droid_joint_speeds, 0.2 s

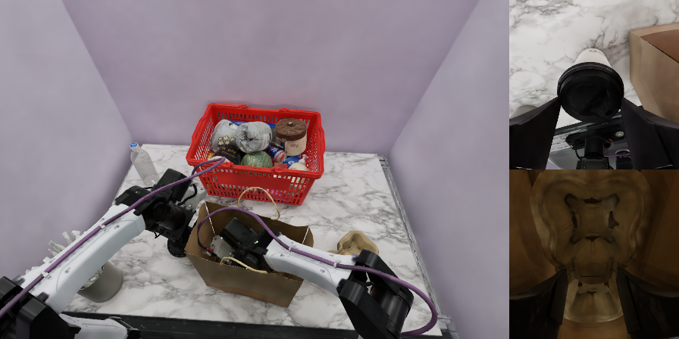R joints 55 104 72 -38 -4 -22, 213 3 50, 12 30 -95, 97 -22 5, 61. L joints -22 83 72 -60 0 0, 264 200 150, 29 -11 -95, -37 -93 0, 77. Camera -42 -24 833, 64 3 -76, 5 -100 1

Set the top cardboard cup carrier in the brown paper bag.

[0.00, 0.00, 0.01, -0.02, 0.00, 0.00, 0.35, 0.00, 0.00, 0.00, 0.00, 0.00, 0.00, 0.14]
